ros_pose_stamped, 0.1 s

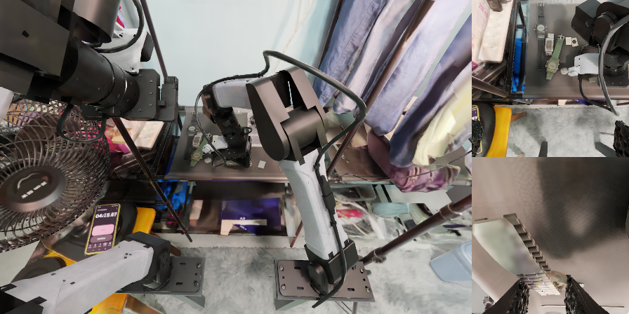R 322 -15 34, -10 -33 -94, 99 -11 -7, 27. L 204 163 337, 63 0 -78, -1 -100 0, 94. Camera -94 -5 573, 63 3 -78, 3 -100 -2
right_pose: {position: {x: 0.3220, y: -0.0150, z: 0.0336}, orientation: {x: 0.728, y: 0.662, z: -0.154, w: 0.090}}
right_gripper: {position: 0.0272}
left_pose: {position: {x: 0.2035, y: 0.1629, z: 0.3372}, orientation: {x: 0.943, y: -0.005, z: 0.332, w: 0.001}}
left_gripper: {position: 0.0940}

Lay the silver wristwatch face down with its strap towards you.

right_pose: {position: {x: 0.3330, y: -0.0086, z: 0.0774}, orientation: {x: 0.757, y: 0.651, z: -0.037, w: 0.027}}
right_gripper: {position: 0.0203}
left_pose: {position: {x: 0.2037, y: 0.1627, z: 0.3370}, orientation: {x: 0.943, y: -0.004, z: 0.332, w: 0.001}}
